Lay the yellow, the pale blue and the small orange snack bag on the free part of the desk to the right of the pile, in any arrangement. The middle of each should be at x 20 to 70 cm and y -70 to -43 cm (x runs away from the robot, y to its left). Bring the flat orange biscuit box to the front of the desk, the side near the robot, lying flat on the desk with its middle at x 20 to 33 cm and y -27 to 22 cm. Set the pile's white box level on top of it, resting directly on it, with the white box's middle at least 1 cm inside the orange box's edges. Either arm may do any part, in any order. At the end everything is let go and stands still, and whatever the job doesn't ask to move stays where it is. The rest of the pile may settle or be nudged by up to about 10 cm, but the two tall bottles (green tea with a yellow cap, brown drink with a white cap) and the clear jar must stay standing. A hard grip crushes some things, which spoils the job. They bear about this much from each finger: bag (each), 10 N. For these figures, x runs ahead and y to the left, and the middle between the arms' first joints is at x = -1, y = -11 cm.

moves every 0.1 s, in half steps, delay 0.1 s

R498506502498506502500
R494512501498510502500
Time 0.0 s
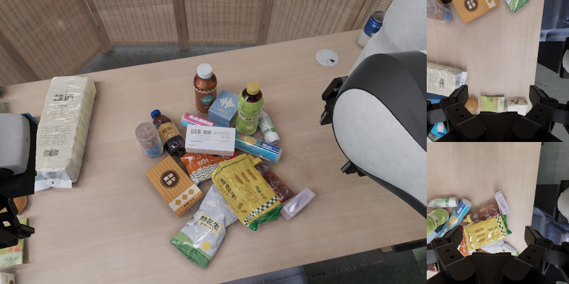C563 R552616306500600500523500403085e580532191 L429615279499600500524501403085e458532163

R487524503493522503500
R478536505490532506500
R472550508486544507500
R469562510484550507500
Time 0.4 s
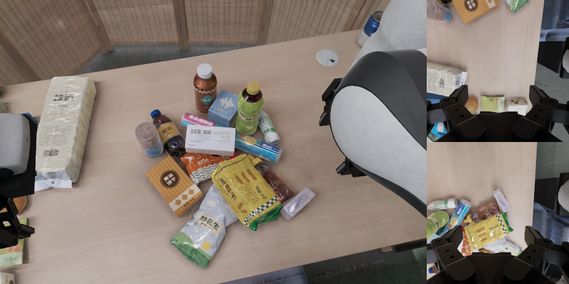C563 R550618306498600498514498401085e579532192 L429615279499600500524501403085e458532163

R467568511482554506500
R467570511482554506500
R467570511482556506500
R467568511482556506500
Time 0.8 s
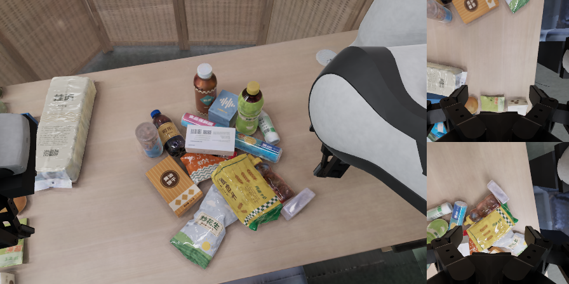C563 R546626307493599492489491401085e576528200 L429615279499600500524501403085e458532163

R469568511482556506500
R469568510482556506500
R469568510482556506500
R467568509482556506500
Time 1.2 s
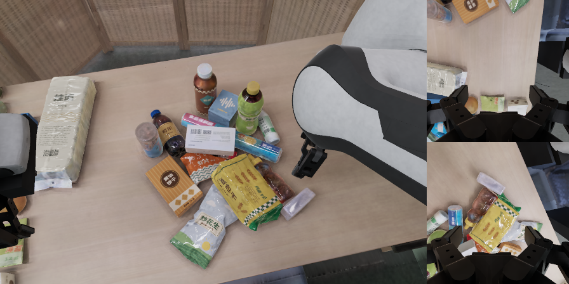C563 R541634308486598487464482408085e573526208 L429615279499600500524501403085e458532163

R467568509482556506500
R467568509482556506500
R468568507482556506500
R470568508482556506500
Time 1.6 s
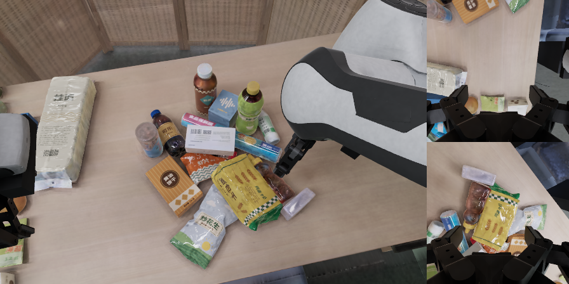C563 R536642309478596484442474423085e571524217 L429615279499600500524501403085e458532163

R470568506482556506500
R470568504482556506500
R473568500485542505500
R478562497489528502500
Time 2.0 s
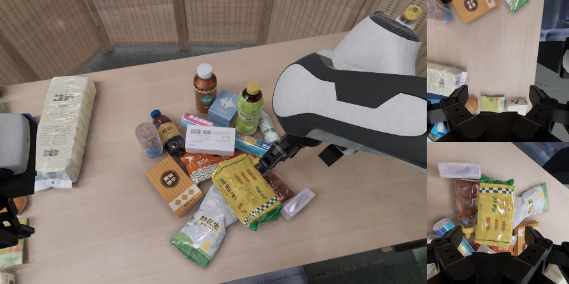C563 R532650310470594483426465443085e569523225 L429615279499600500524501403085e458532163

R480556496494518501500
R482548496496512499500
R483540494496510499500
R485530495498508500500
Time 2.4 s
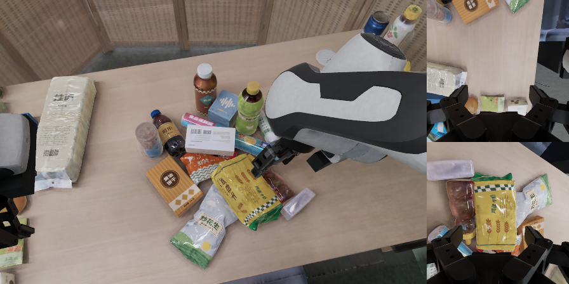C563 R530656310467593483421463451085e568524231 L429615279499600500524501403085e458532163

R485526493
R485526493
R486528491
R486530489
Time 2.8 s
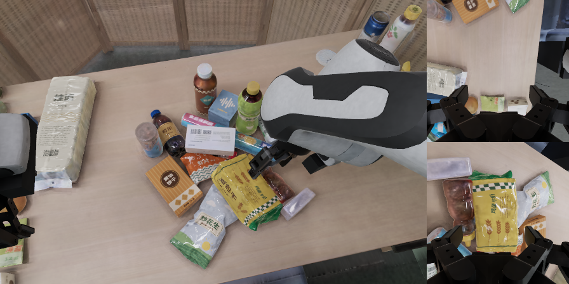C563 R529659310467593483420463452085e567524233 L429615279499600500524501403085e458532163

R488528489
R492522492
R494518492
R493514494
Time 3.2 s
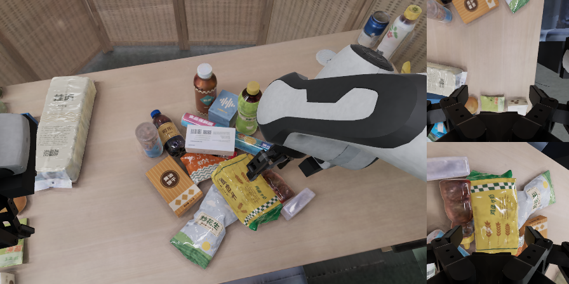C563 R528661310467593483420463453085e567524235 L429615279499600500524501403085e458532163

R493512494
R493512494
R495512493
R497510495
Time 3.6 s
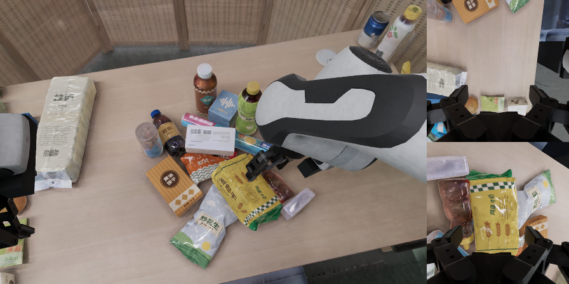C563 R528661310467593483420463453085e567524235 L429615279499600500524501403085e458532163

R498506498
hold
hold
hold
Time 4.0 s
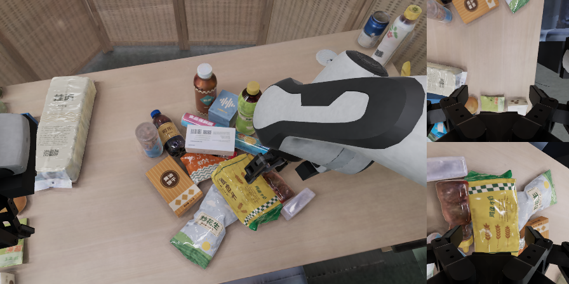C563 R527663309467593483420463454085e566524236 L429615279499600500524501403085e458532163

hold
R496510499
R491522496
R485540493500498500500
R482552490
R484550490
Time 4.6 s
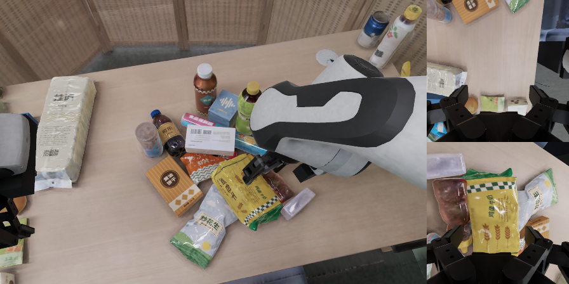C563 R526665309466593484420463453085e565524238 L429615279499600500524501403085e458532163

R485546493
R489538495
R492526500
R491520502
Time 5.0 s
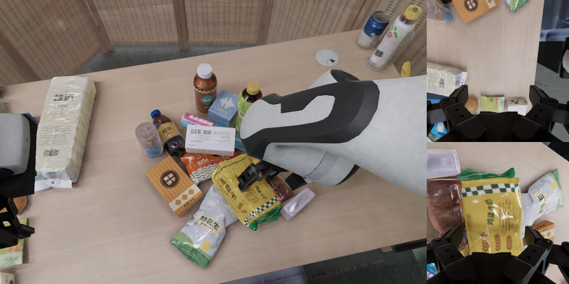C563 R524671307467593483420463453085e563525243 L429615279499600500524501403085e458532163

R491518502
R489518504
R489514504
R487514501
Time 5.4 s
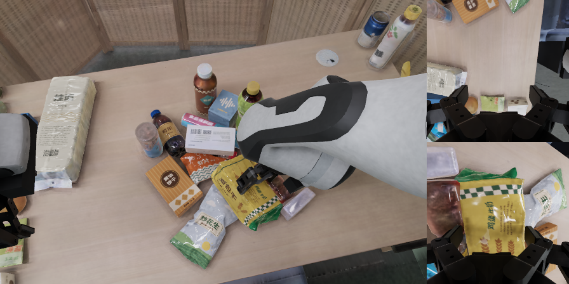C563 R524674306467593483420463453085e562526246 L429615279499600500524501403085e458532163

R485514503
R485510503
R489508504
R492508506
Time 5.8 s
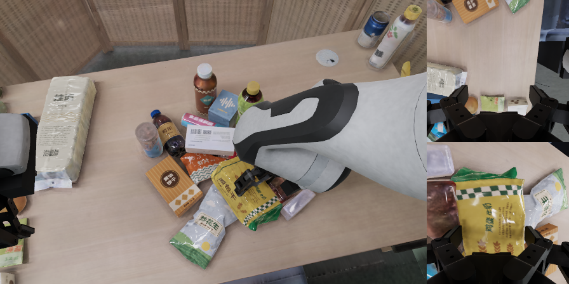C563 R522676306467593483420463453085e562527247 L429615279499600500524501403085e458532163

R494506507
R494504509
R496502507
R494500507
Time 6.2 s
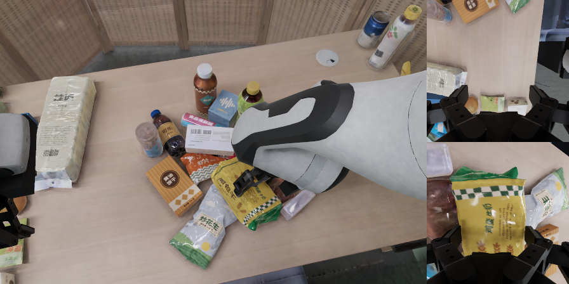C563 R522676306467593483420463453085e561527248 L429615279499600500524501403085e458532163

R497500503
hold
hold
hold
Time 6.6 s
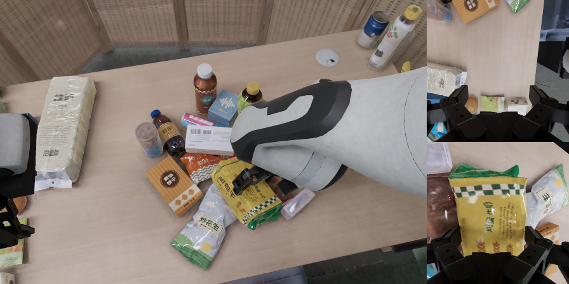C563 R522677307467593483420463453085e561527249 L429615279499600500524501403085e458532163

hold
R500498500500498500490
R500498500500498500490
R500500498500500500494
R503502495
R503502495
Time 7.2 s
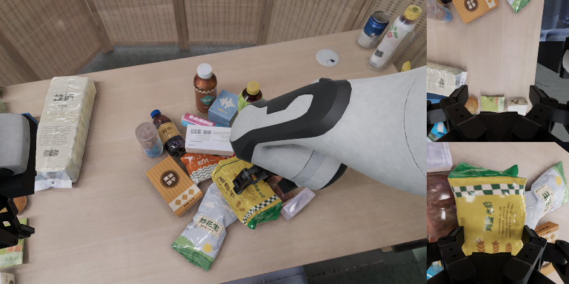C563 R521676307467593483420463452075e561527249 L429615279499600500524501403085e458532163

R503500497
R503500497
R503500497
R503500497
R503500497
R505492487
R507484477
R509472469
R510460463
R507434469
R501412476
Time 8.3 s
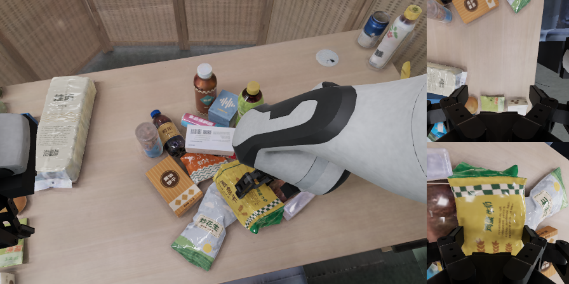C563 R523676304467593483420463453076e562526246 L429615279499600500524501403085e458532163

R501390486
R504376493
R508390494
R513408495
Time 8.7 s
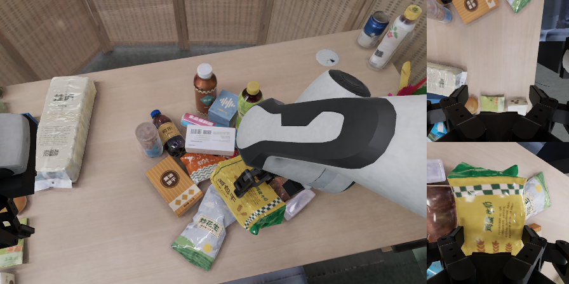C563 R521664302466592482421462452076e565524234 L429615279499600500524501403085e458532163

R518440494
R520464494
R519478496
R517484496
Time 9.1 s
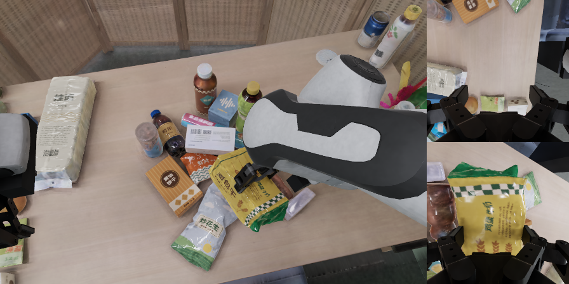C563 R521657302466592484421462452076e568523225 L429615279499600500524501403085e458532163

R517484498
R512484501
R508486502
R502490500
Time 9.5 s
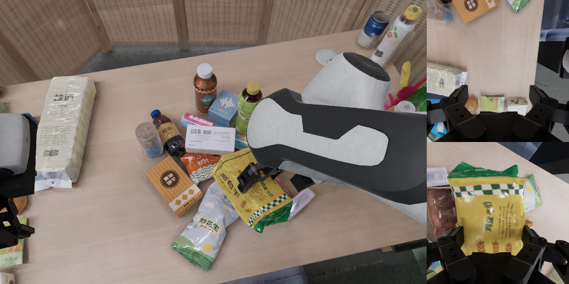C563 R523656302467593483420463452076e568523224 L429615279499600500524501403085e458532163

hold
hold
R498504498
R498504500
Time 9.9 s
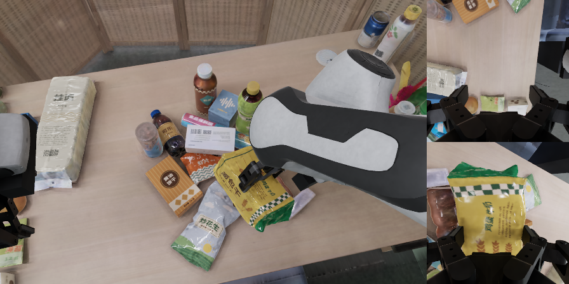C563 R523654302467593483420463453076e569524222 L429615279499600500524501403085e458532163

R498504502
R498504502
R498502502
R498502502
R498502502
R498502502
R512502511502492498500
R524502520502488498500
R549500538505478497500
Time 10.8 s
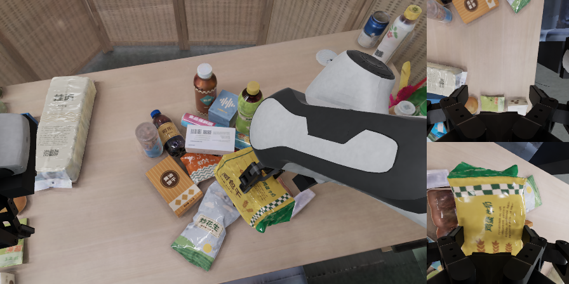C563 R524655301468593483420464452076e569524222 L429615279499600500524501403085e458532163

R568498554504472499500
R567496556504472499500
R572494561504470501500
R572496561504468499500
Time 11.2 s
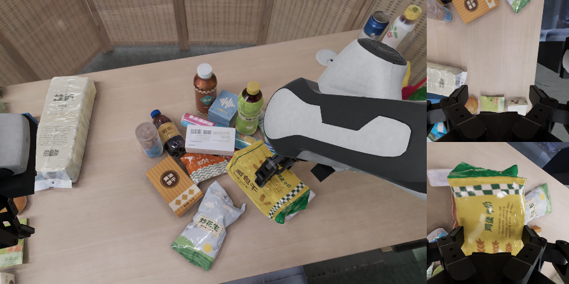C563 R533654307472595483426468441076e569523225 L429615279499600500524501403085e458532163

R576496564504466499500
R558496552502472498500
R558498554500472500500
R561498557502470498500
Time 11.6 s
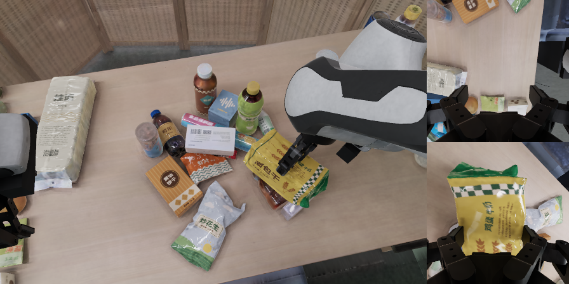C563 R543654314476596483434471431076e569523230 L429615279499600500524501403085e458532163

R570498565502466498500
R557498556502474498500
R556500560502472500500
R557502566502468498500
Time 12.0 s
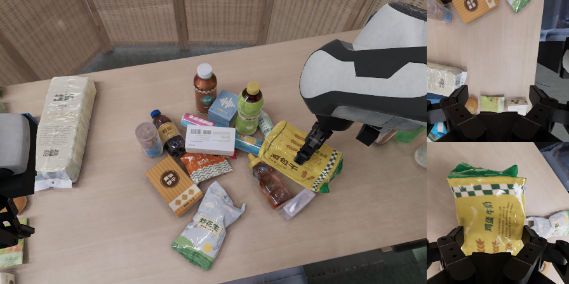C563 R552653321481596482443474422076e570524235 L429615279499600500524501403085e458532163

R563502576502464498500
R548502562500472498500
R544506567500472498500
R543508575502468498500
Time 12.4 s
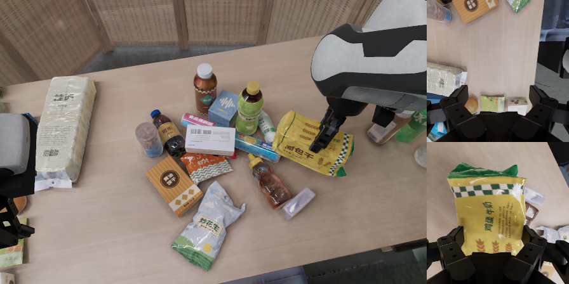C563 R560653329485597482454477414076e570525242 L429615279499600500524501403085e458532163

R543508581502464498500
R543512594505462497500
R541514599505460497500
R535516598503460497500
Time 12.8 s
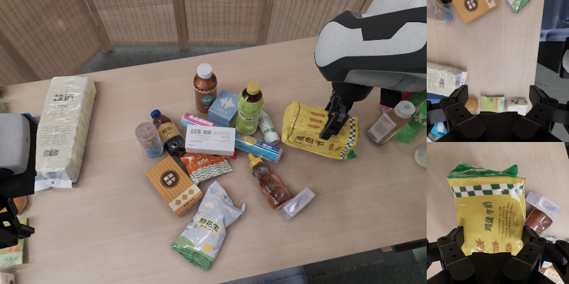C563 R566654339490598483468481407076e570527250 L429615279499600500524501403085e458532163

R526520604503460497500
R517524606505460497500
R513526607505460497500
R508526610505462497500
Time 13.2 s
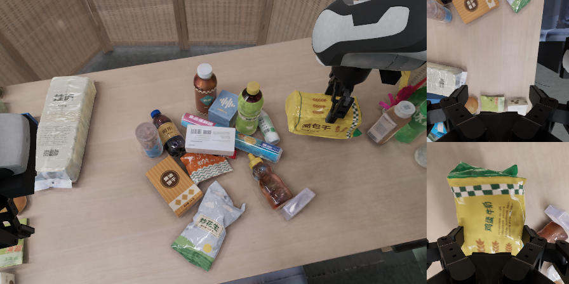C563 R570656352495599485486485402076e570531260 L429615279499600500524501403085e458532163

R505528614505464497500
R500528619505464497500
R497524596502472498500
R494530593504472499500
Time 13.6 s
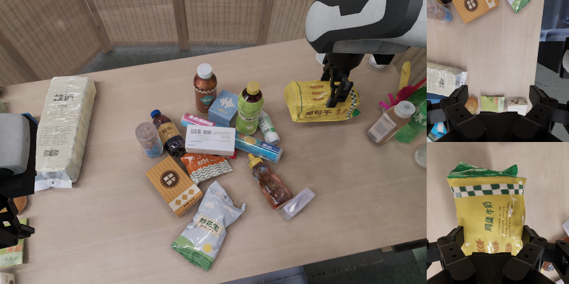C563 R572659364499599487500487401076e570535269 L429615279499600500524501403085e458532163

R496536593504468499500
R496538591505466497500
R495550577504474499500
R495558560504482499500
